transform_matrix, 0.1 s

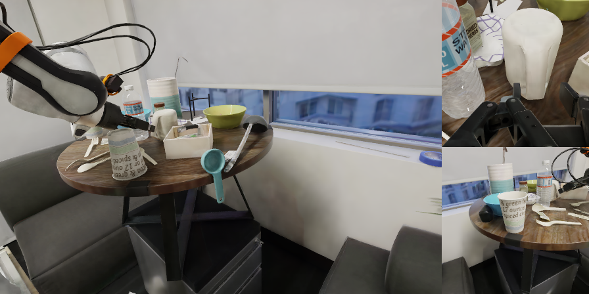R 499 20 69, 86 0 -51, -1 -100 -2, 49. Camera 82 -606 271, 73 57 -38, 59 -81 -7
matrix: 0.510 -0.007 0.860 0.499 -0.017 -1.000 0.002 0.020 0.860 -0.015 -0.510 0.069; gripper: 0.049

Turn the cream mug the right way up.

matrix: 0.511 0.002 0.859 0.526 -0.003 -1.000 0.005 0.022 0.859 -0.005 -0.511 0.055
